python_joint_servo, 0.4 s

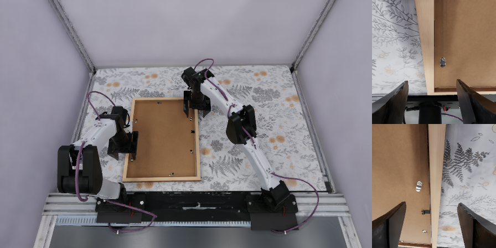R joints 33 152 150 -81 1 33, 405 -6 50, 8 7 -99, 2 -100 -7, 72. L joints -1 83 48 -55 0 -2, 190 302 49, -1 1 -100, 2 -100 -1, 67. Camera -158 19 959, 49 2 -87, 1 -100 -2
right.servo_j([0.584, 2.660, 2.619, -1.409, 0.016, 0.584])
right.gripper.move(0.072)
left.servo_j([-0.021, 1.457, 0.840, -0.958, -0.008, -0.042])
left.gripper.move(0.067)

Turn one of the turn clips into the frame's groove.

right.servo_j([0.577, 2.635, 2.493, -1.319, 0.015, 0.577])
left.servo_j([-0.009, 1.503, 0.811, -0.883, -0.009, -0.022])
left.gripper.move(0.063)
